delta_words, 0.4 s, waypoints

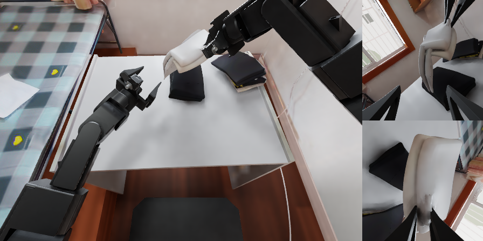R 85 317 449, -48 75 45, -58 -66 48, 16. L -97 364 367, 54 0 84, 74 46 -48, 67. Base. Camera 572, 0 86 50, 100 0 0

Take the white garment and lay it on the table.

R left 10 near 4 tipaway 0 close 16 L right 1 up 1 tipaway 0 open 1 B500500500
